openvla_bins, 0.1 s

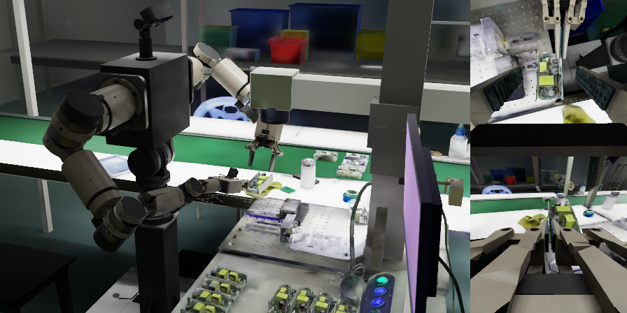R 39 90 1865, 51 0 86, 85 17 -50, 3. L 85 41 1877, -22 97 -3, -85 -18 50, 74. Camera 833, 0 -94 -34

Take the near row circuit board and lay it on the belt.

128 122 125 128 128 128 0 128 128 128 128 128 128 249
